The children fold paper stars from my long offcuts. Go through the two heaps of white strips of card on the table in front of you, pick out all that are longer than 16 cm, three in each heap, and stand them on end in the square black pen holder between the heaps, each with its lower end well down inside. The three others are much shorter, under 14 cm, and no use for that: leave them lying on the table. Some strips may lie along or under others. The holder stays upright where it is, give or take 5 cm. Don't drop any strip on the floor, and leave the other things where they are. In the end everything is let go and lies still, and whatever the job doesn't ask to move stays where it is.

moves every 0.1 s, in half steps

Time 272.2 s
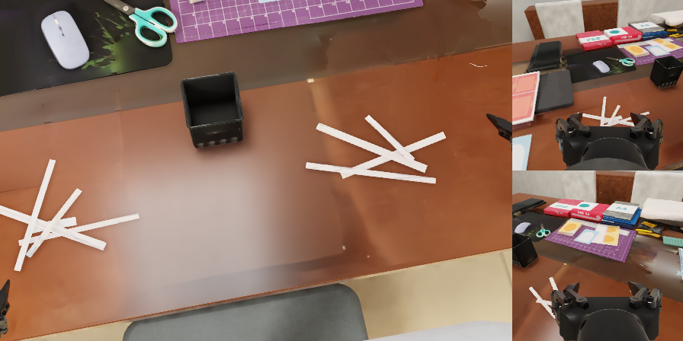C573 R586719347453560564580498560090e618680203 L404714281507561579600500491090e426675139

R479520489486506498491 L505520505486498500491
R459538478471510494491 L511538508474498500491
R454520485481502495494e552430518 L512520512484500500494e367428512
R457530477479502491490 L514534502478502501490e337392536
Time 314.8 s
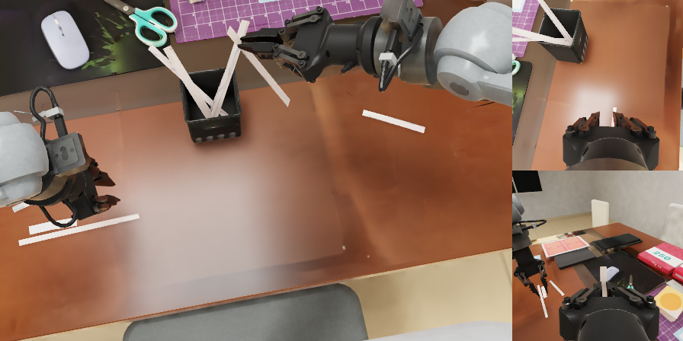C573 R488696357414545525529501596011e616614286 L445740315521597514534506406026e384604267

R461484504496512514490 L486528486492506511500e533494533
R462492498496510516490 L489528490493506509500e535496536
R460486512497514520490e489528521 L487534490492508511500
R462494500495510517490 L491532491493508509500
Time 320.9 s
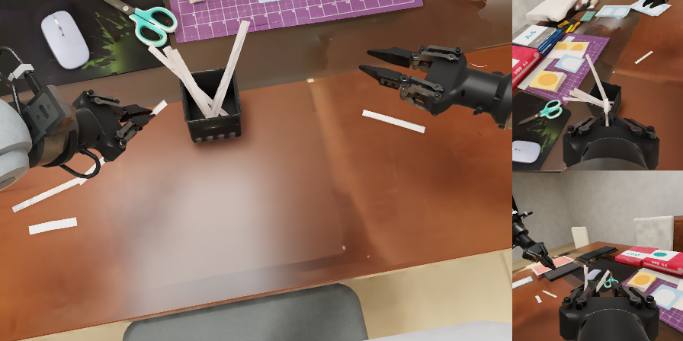C573 R532702354411526538542513590028e636633253 L461712338547576545559511420008e375605256

L524452530509492479493
L529444537514490474493
L516462527511492481493
L520462525509492479493
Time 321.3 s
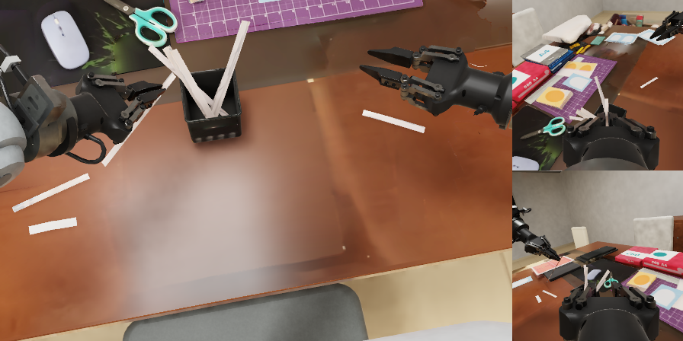C573 R532702354411527538542513590028e636633253 L465703344555564554565508424007e373608253

L527450534512490472493
L527450536515488468493
L523456536513488468493
L521464534511490467493
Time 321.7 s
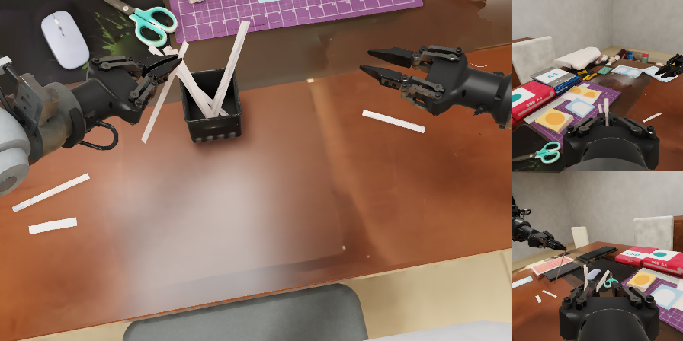C573 R532702354411527538542513590028e636633253 L471693350564544563571499430007e371615253

L519466535513492468493
L517474533513492468493
L518482531511494469493
L511492518507496483493e500538510
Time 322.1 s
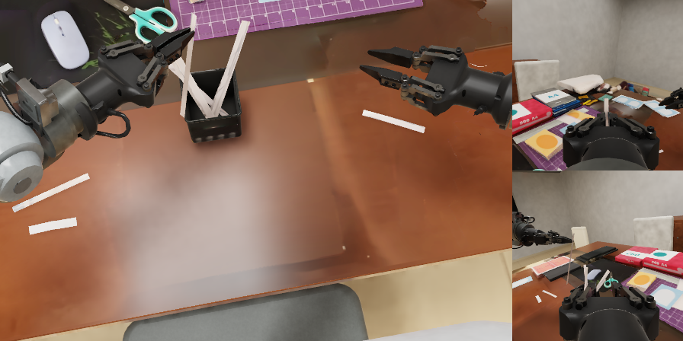C573 R532702354411527538542513590028e636633253 L474688356568524569573489432007e371623256

L510498516503498490493e502526510
L514496516503498492493
L516498515503500494493
L514498512
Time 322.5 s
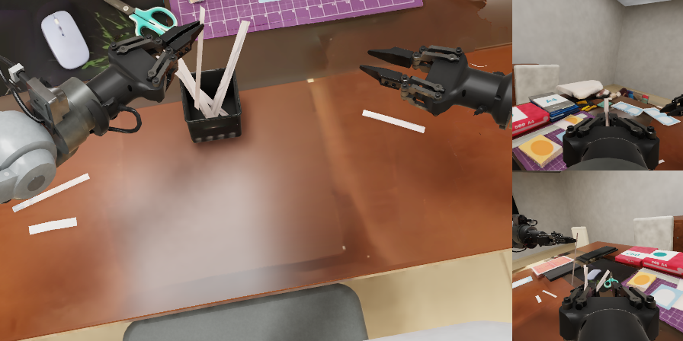C573 R532702354411527538542513590028e636633253 L477688358568519570573486433007e373626259

L508498511503500496493
L509496509
L507498509501498496493
L509496509
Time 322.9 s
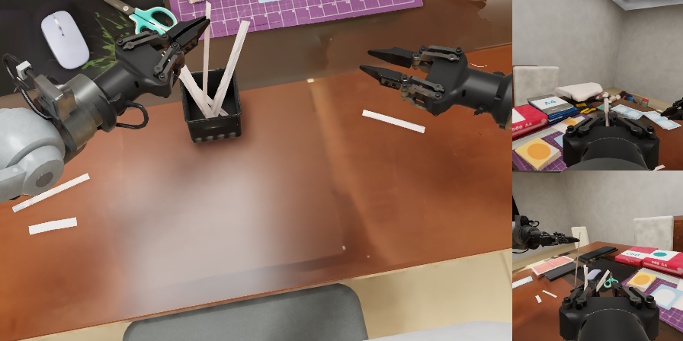C573 R532702354411527538542513590028e636633253 L478688360569517571573485433007e374627261

L509498509503500496493
L505498507
hold
hold
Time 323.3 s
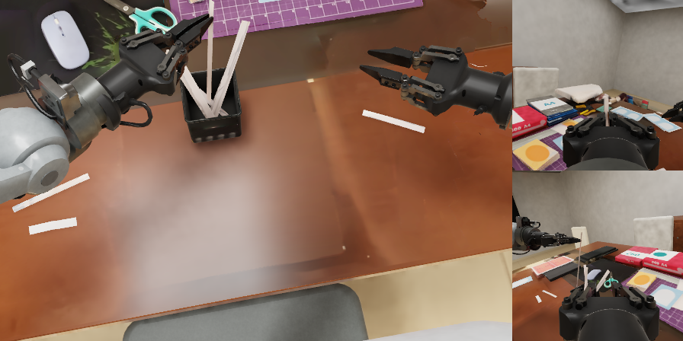C573 R532702354411527538542513590028e636633253 L479688360569516571573485433007e375629262

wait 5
L500528500
L500558500
L498564498
L496564497
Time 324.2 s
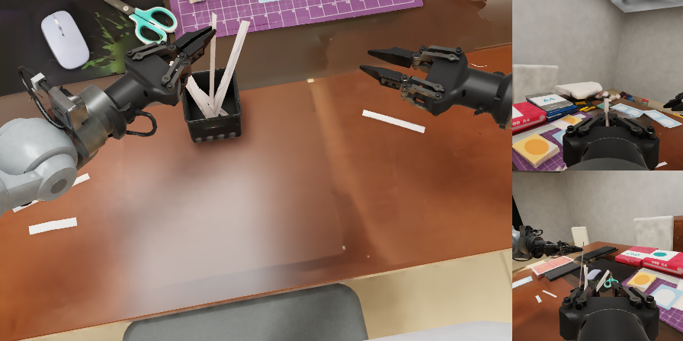C573 R532702354411527538542513590028e636633253 L480697360569515571572485433007e377634265

L498568500e509546509
L496562497e507542505
L496554499
L500552502
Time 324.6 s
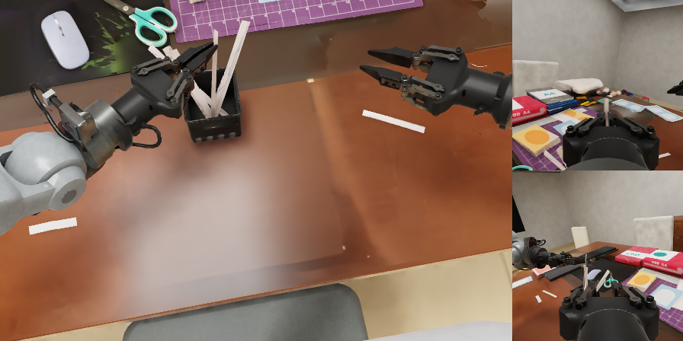C573 R532702354411527538542513590028e636633253 L480709360569515571572485433008e379641267

L498556498
L496548499
L496526501498498500518
L496512499498498500518
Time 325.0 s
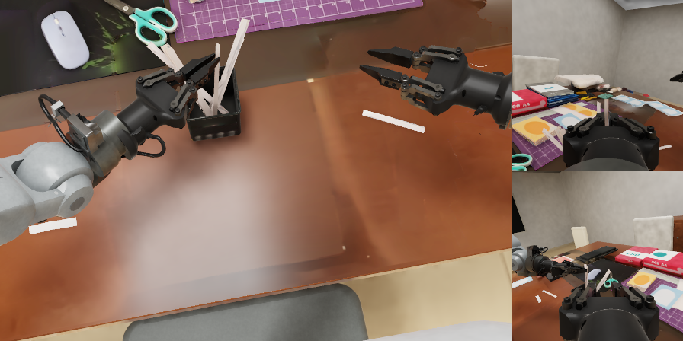C573 R532702354411527538542513590028e636633253 L480716360569515571572484433015e380645267

L477498480500500500515
L458492459
L447486449
L455476449
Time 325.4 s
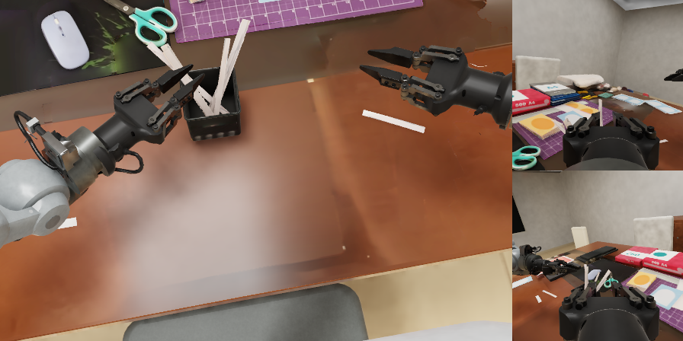C573 R532702354411527538542513590028e636633253 L471714352569515571573485433025e375642261

L464478458
L464474458
L464470458
L465474462
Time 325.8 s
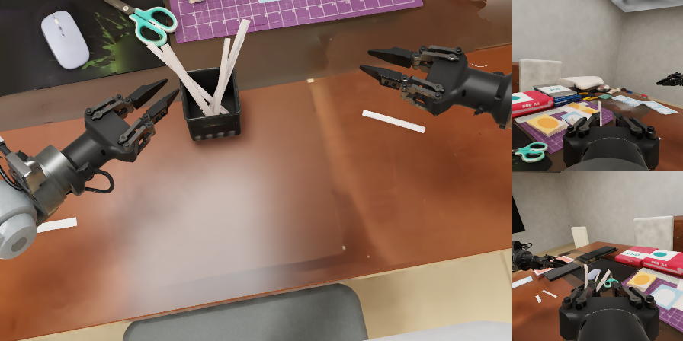C573 R532702354411527538542513590028e636633253 L464708344569515571572485433025e368638250

L483486477
L472474469e474490442
L457454453e465482408
L466466471
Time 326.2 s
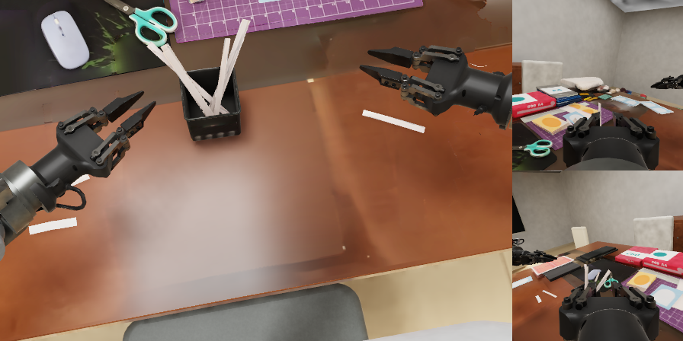C573 R532702354411527538542513590028e636633253 L457703338569515571573485433025e363635238

L496486489
L505500497
hold
hold
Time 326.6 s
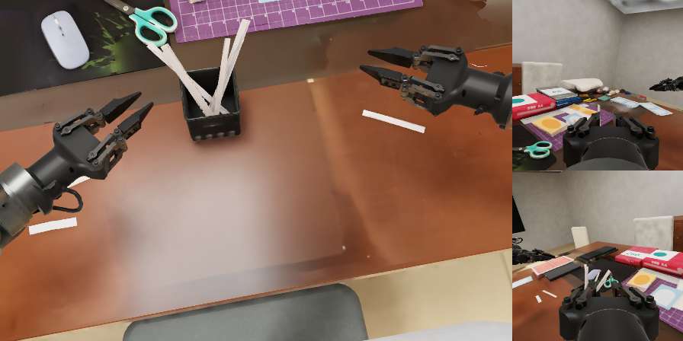C573 R532702354411527538542513590028e636633253 L457702337569515571572485433025e362634237

hold
hold
hold
hold
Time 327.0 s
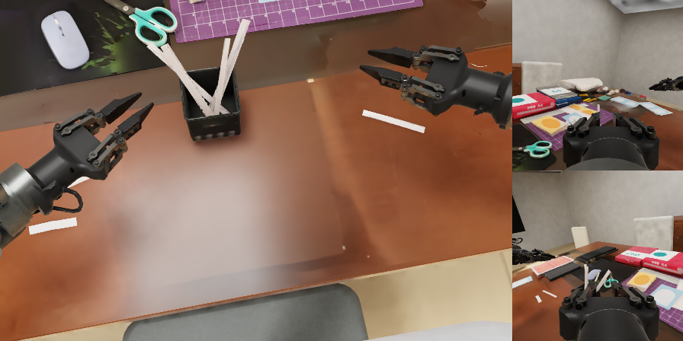C573 R532702354411527538542513590028e636633253 L457702337569515571572484433025e362634237

hold
hold
hold
hold
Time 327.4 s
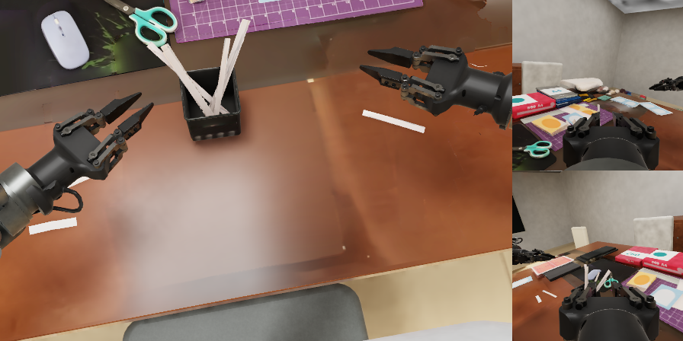C573 R532702354411527538542513590028e636633253 L457702337569515571572484433025e362634237

hold
hold
hold
hold
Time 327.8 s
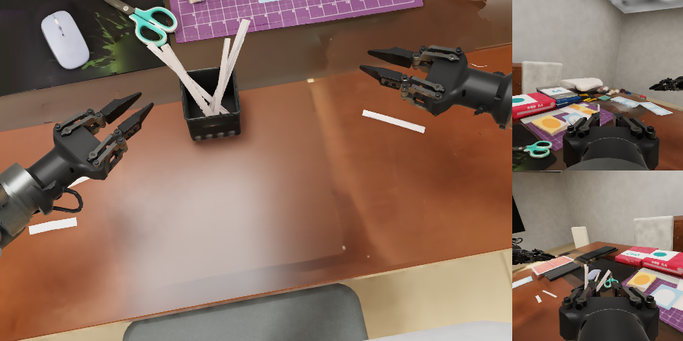C573 R532702354411527538542513590028e636633253 L457702337569515571572484433025e362634237

done
